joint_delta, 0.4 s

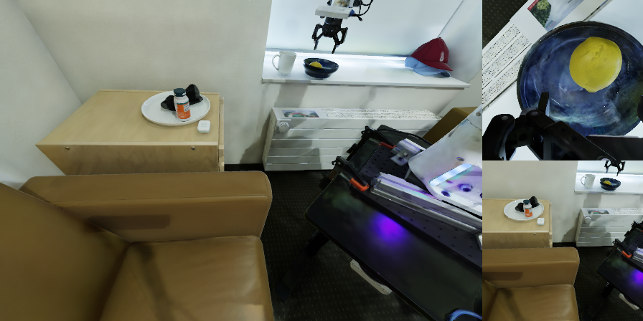R joints -37 42 3 -83 -5 126 49, 589 -424 122, -2 -4 -100, 99 14 -2, 88. Camera 157 572 353, 47 -50 -72, -69 -73 5

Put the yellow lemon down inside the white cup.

R487525508534520483495499
